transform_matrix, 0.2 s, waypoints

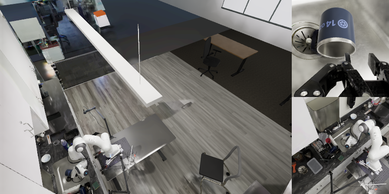R 510 -82 102, 43 -64 -64, -58 -74 35, 36. Camera 81 1093 2381, -38 -58 -72, -84 54 0
matrix: 0.693 -0.578 0.431 0.510 -0.218 -0.738 -0.638 -0.082 0.687 0.348 -0.638 0.102; gripper: 0.036

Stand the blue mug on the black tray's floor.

matrix: 0.721 -0.567 0.398 0.516 -0.200 -0.721 -0.664 -0.088 0.663 0.399 -0.633 0.095
